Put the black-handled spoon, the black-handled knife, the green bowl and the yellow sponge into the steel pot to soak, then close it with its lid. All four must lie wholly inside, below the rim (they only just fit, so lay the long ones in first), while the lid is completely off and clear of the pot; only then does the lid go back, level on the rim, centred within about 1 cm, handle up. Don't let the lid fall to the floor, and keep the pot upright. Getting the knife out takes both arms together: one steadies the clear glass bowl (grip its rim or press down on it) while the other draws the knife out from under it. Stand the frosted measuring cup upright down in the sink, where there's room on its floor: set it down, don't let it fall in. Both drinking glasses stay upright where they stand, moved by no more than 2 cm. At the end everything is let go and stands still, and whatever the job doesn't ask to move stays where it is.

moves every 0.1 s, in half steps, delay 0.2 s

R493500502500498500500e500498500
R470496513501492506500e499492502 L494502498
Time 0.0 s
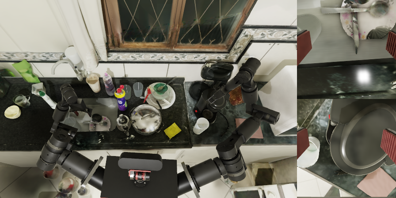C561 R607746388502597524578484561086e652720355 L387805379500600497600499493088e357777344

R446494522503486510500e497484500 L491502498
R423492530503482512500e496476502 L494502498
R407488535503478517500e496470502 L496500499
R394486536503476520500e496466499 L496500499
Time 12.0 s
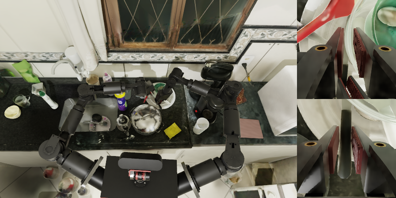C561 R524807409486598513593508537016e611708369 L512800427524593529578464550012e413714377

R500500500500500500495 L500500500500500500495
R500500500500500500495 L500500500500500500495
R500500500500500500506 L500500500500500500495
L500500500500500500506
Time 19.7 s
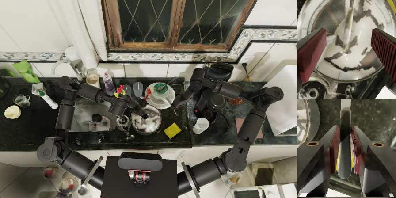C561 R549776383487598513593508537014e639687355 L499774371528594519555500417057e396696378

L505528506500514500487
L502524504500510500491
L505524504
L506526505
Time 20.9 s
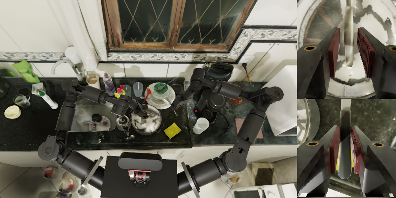C561 R549776383487598513593508537014e639687355 L501785373531594515545500411019e396704379

L500500500500500500490
L500500500500500500495
L500500500500500500495
L500488500500500500495
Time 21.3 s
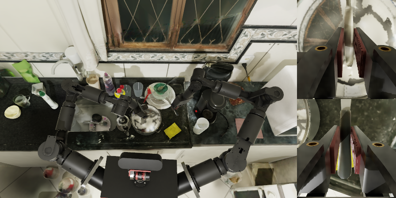C561 R549776383487598513593508537014e639687355 L501785373531594515545500411012e396704379

L500476500
L502470501
L502470501
L502470501
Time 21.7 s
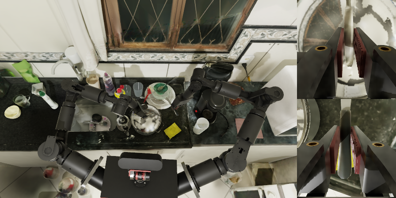C561 R549776383487598513593508537014e639687355 L501782373530594515545500411012e396703379

L502470501
L500474500
L500486500
L502496501
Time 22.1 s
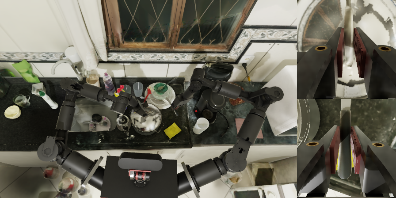C561 R549776383487598513593508537014e639687355 L501776372530594515545500411012e396700379

hold
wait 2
L486494495497498500490e494502501
L454484481492490504490e476508502
L409472468484482508490e458516503
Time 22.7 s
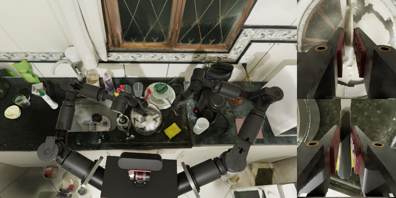C561 R549776383487598513593508537014e639687355 L500775372530594514545499411012e394700379

L369460458480478513490e438524504
L340452457482474514490e426528500
L325452460487476515490e421530496
L324454472493478517490e423528493
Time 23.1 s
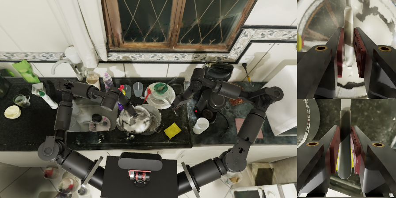C561 R549776383487598513593508537014e639687355 L474767365520598507560494420012e384704379

L339462483497480515490e434524491
L373472490500486513490e447520491
L421484496501492508490e468512493
L471494499e487506498
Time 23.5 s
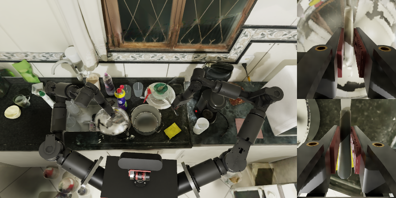C561 R549776383487598513593508537014e639687355 L441759361507600506571499430012e372709378

L494500501
hold
hold
hold
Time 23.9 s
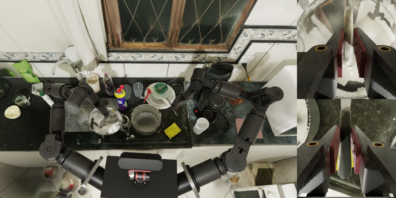C561 R549776383487598513593508537014e639686355 L437758360506600506572500431012e369710377

R491500496e493498502
R466502485497500500500e470492513
R435504470493502500500e438482524
R412506457491502496500e404472529
R396508448493502492500e377462526
R396510443496506489500e359454513
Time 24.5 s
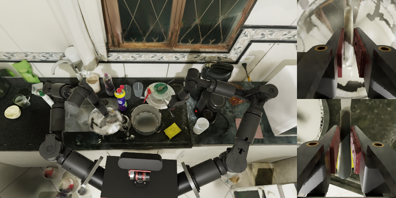C561 R540777379487599509593509535014e630684358 L437758360506600506572500431012e369710377

R400512444501506486500e346448496
R409514448506506482500e342446478
R420512456510508483500e348448460
R434510468516510485500e366454449
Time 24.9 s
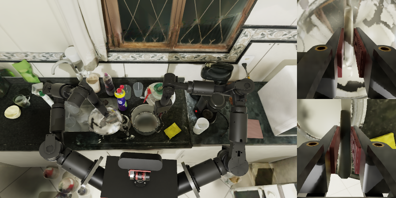C561 R517779367498600508596500527014e599674358 L437758360506600506572500431012e369710377

R448510479517510487500e388464447
R462506487514506491500e417476454
R478504493509502494500e451486469
R492502497e481494486
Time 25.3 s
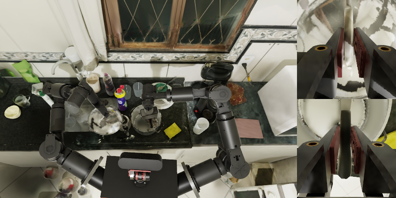C561 R506781362508598519598489519014e576666350 L437758360506600506572500431012e369710377

hold
hold
hold
hold
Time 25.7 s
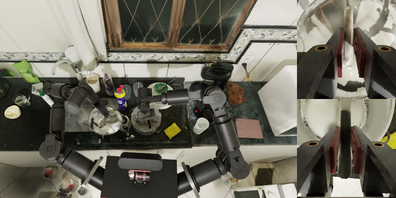C561 R505781361509598520597487519014e570667348 L437758360506600506572500431012e369710377

R499542512503502500500e485518507
R498636526510504500500e455558521
R501700518513500500500e437590528
R504668498507494500500e447580521
R504578491501494498500e477538508
R502518497
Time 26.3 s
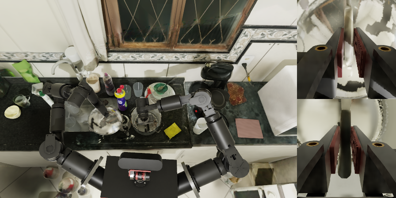C561 R504808366508596527598488516014e564675350 L437758360506600506572500431012e369710377

hold
hold
hold
R500500500500500500521
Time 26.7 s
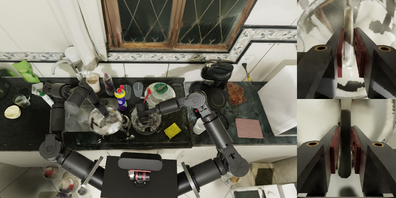C561 R505815365508596527598487517014e561680351 L437758360506600506572500431012e369710377

R500500500500500500521
R502500501500500500516
hold
hold
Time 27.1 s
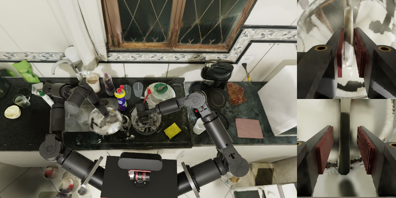C561 R505815365508596527598487517034e561679351 L437758360506600506572500431012e369710377

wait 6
R503444512500508503500e522468494
R508342526504524508500e561414478
R509318522504528511500e570404472
R501402508502512507500e540450483
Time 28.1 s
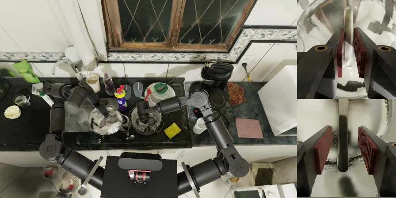C561 R505806366508596527599488512034e564676350 L437758360506600506572500431012e369710377

R499476502
hold
hold
hold
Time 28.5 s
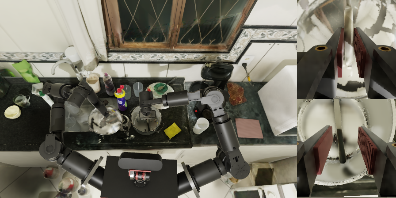C561 R506787368507596528600492504034e572666348 L437758360506600506572500431012e369710377

R498500516500508503500e506502505
R498498563499524512500e520512517
R508498628500546520500e538522533
R532498685502564524500e551534542
R570502726505574526500e560540547
R614506743508580526500e567544544
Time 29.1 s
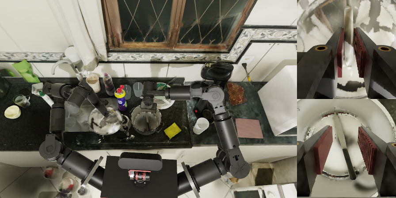C561 R507787392503596527596504474034e578670353 L437758360506600506572500431012e369710377

R652506735511578523500e567544540
R669506705513568517500e562540531
R656506655510552510500e546534522
R604504592506534505500e528522513
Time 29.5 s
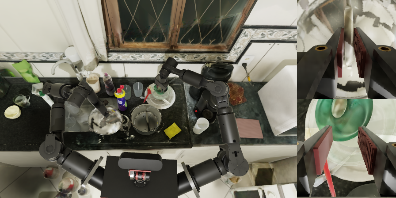C561 R535787440503594533566523429034e590678360 L437758360506600506572500431012e369710377

R542502534503514502500e511510506
R506502505
hold
hold
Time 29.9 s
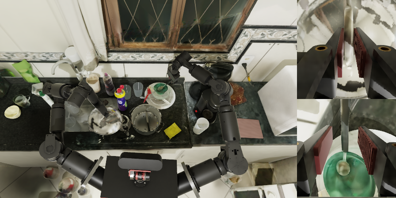C561 R549789452507593535555526420034e595681363 L437758360506600506572500431012e369710377

hold
R499510504
R500522507
R500528507
R500528507500498500500
R500520507
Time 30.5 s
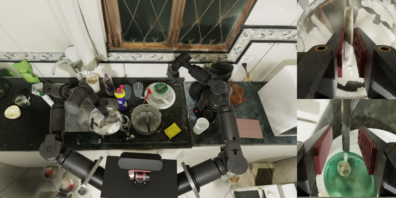C561 R549792453506593535554527420034e594683363 L437758360506600506572500431012e369710377

R502520507
R501524508
R501526508
R501524508
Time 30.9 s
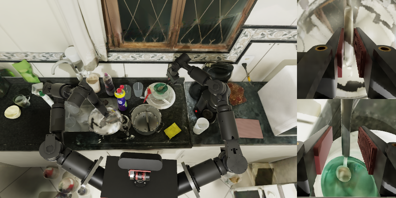C561 R549796454506593535555527421034e594686365 L437758360506600506572500431012e369710377

R501514506500500500493
R502504501500500500493
R500500500500500500486
R500500500500500500486
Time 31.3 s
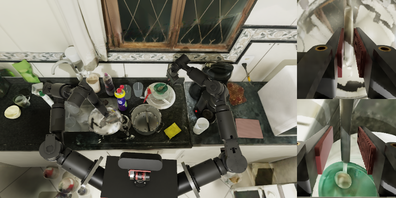C561 R549799455506593535555527421027e593688365 L437758360506600506572500431012e369710377

R500500500500500500486
R500500500500500500491
R500500500500500500492
R500500500500500500492
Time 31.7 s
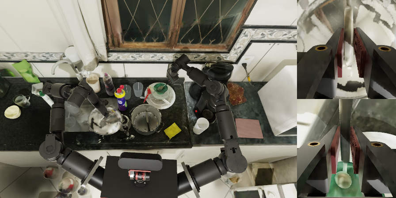C561 R549799455506593535555527421013e593688365 L437758360506600506572500431012e369710377

R500500500500500500495
hold
R500488500496500505490
R500478500493500510490
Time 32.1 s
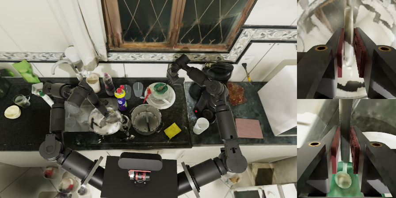C561 R549799456506593535555527421012e593688365 L437758360506600506572500431012e369710377

R499472502492500514490
R499474502493502512490
R502474501493502512490
R498472499493500512490
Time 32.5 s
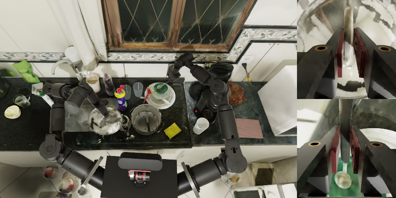C561 R548794456498595531553527420012e597688366 L437758360506600506572500431012e369710377

R500472500492502514490
R500476500493502512490
R502486501498502506490
R500496500
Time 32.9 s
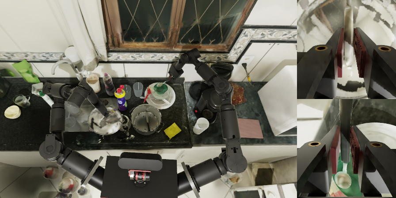C561 R548789456489596526551528419012e600688366 L437758360506600506572500431012e369710377

hold
hold
hold
R480496487498492499490e490498500
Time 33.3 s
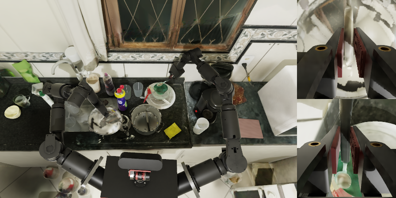C561 R548789455489596526551528418012e601688365 L437758360506600506572500431012e369710377

R426488448496468495490e472486494
R367480394496438489490e451468486
R335474343496416482490e435452477
R338472308497402478490e425444467
R367478290497396473490e424440459
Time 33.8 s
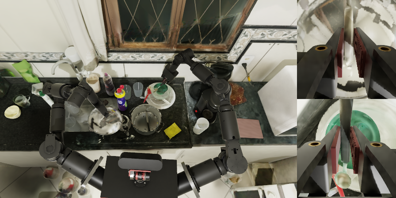C561 R530786440488597520576522439012e594684363 L437758360506600506572500431012e369710377

R405484293497402470490e426442453
R446492318499414472490e434450451
R475498362499434477490e451460459
R493500418499460484490e470476473
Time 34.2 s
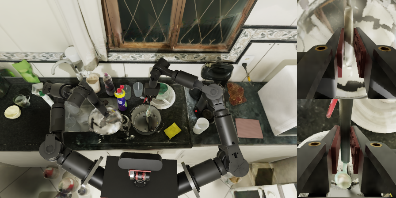C561 R503782393497599510599501515012e578673355 L437758360506600506572500431012e369710377

R499500467500486493490e487492488
R500500493
R500500500
hold
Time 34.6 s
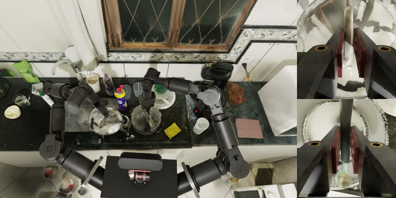C561 R503782383503599510595494532012e573669351 L437758360506600506572500431012e369710377

hold
R498538503496500499490e488526513
R496626505486500495490e464586535
R499694494479500492490e447634545
R503670482483500493490e456616532
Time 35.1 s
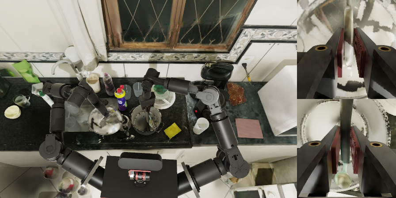C561 R502792383505600506594494533012e570675353 L437758360506600506572500431012e369710377

R503580485492502497490e480556513
R501518496
hold
hold
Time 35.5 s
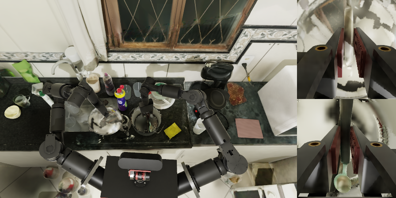C561 R504814382508600498594493533012e565690358 L437758360506600506572500431012e369710377

hold
R500500500500500500523
R500500500500500500524
R500500500500500500520
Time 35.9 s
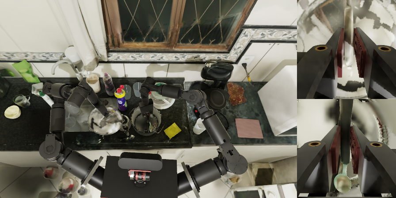C561 R504814382508600498594493533013e565690358 L437758360506600506572500431012e369710377

R500500500500500500505
hold
hold
hold
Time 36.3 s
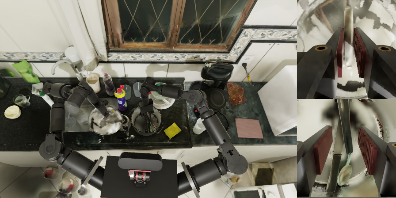C561 R504814382508600499594493533034e566687357 L437758360506600506572500431012e369710377

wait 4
R504446511500508500500e511472496
R513346522500526503500e536420485
R512322521502528507500e545408479
R503404512502512507500e527450487
R500476503
hold
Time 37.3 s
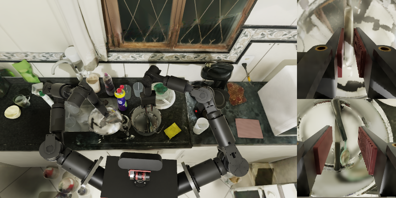C561 R505788385505600498598496518034e571678355 L437758360506600506572500431012e369710377

hold
hold
R513502530499514502500e505506506
R552508601497550508500e532520524
R607512681498586513500e566534539
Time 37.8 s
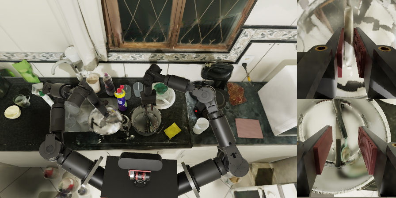C561 R505788386504600497599497515034e574678356 L437758360506600506572500431012e369710377

R657510725503600517500e584540545
R671506709507592515500e581536535
R632502637506560509500e556524522
R560500557503524502500e524510508
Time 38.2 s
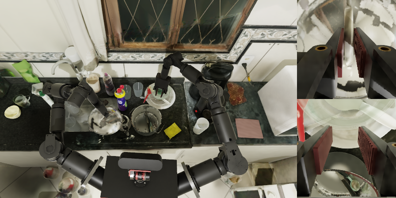C561 R529789422493600499591506458034e583683362 L437758360506600506572500431012e369710377

R512502511
hold
hold
hold
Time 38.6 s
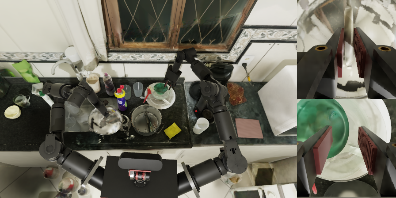C561 R541790435490599503581510442034e589686364 L437758360506600506572500431012e369710377

R500510500500500500493
R498524499502500501493
R498528499502500501492
R498528496
R497528498
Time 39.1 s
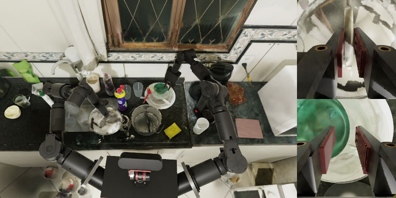C561 R540793434490599503581510442026e590686365 L437758360506600506572500431012e369710377

R500522497
R500522500
R499526502
R498530499
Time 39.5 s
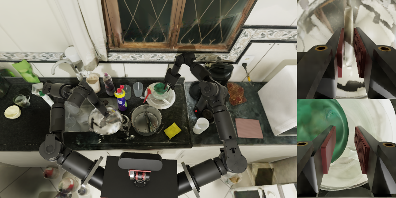C561 R540798434490599503581510442025e590688365 L437758360506600506572500431012e369710377

R497526500
R500514500500500500493
R500504500500500500493
R500500500500500500487
